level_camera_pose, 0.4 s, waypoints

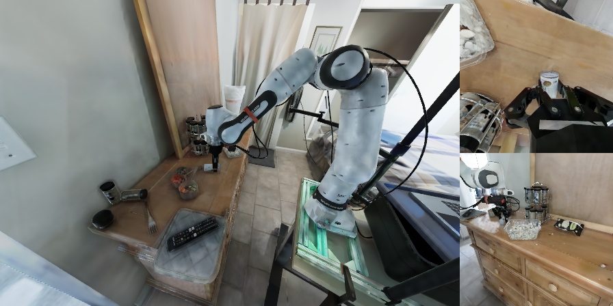R -61 492 608, 0 100 0, 7 0 -100, 41. Camera 801, 2 54 84, 100 -4 0
R485623402500600500507500400041

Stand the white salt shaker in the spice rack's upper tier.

R484623402500600500507500400000
